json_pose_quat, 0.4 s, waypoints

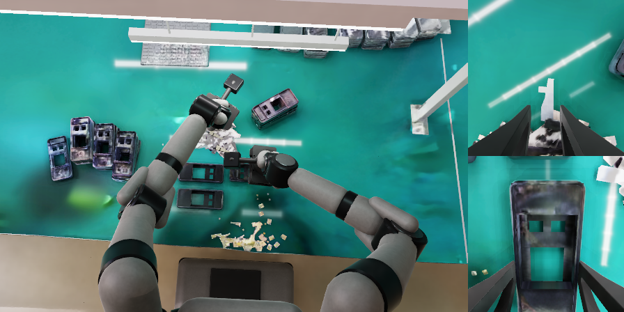R 399 -28 21, 0 20 -98, 100 1 0, 54. L 575 70 27, 37 -20 -91, -49 -87 0, 26. Camera 76 19 1169, 31 1 -95, 7 -100 1
{"right": {"position": [0.399, -0.028, 0.021], "rotation": [0.071, -0.700, -0.707, -0.073], "gripper": 0.054}, "left": {"position": [0.575, 0.070, 0.027], "rotation": [0.052, 0.945, -0.246, 0.209], "gripper": 0.026}}

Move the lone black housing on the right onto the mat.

{"right": {"position": [0.398, -0.027, 0.020], "rotation": [0.073, -0.696, -0.711, -0.074], "gripper": 0.049}, "left": {"gripper": 0.027}}
